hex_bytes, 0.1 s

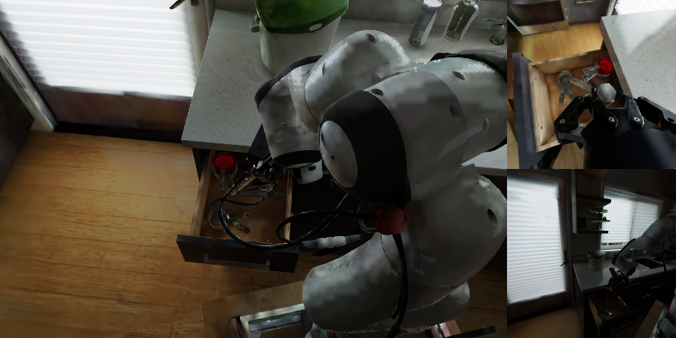R 25 870 581, -48 84 26, 38 -7 92, 50. Camera 881, 0 84 55, 100 -1 0

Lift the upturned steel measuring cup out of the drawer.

83D85E7A98537527BFE41
